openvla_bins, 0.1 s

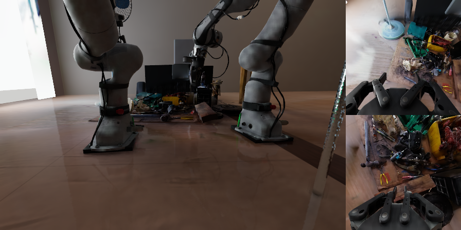R 150 -210 1021, -12 95 30, 40 -23 89, 28. L -355 -374 917, -6 72 69, 99 -4 13, 90. Camera 245, 0 -97 -23

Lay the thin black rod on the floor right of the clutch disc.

120 137 129 127 119 123 79 128 128 128 128 128 128 255
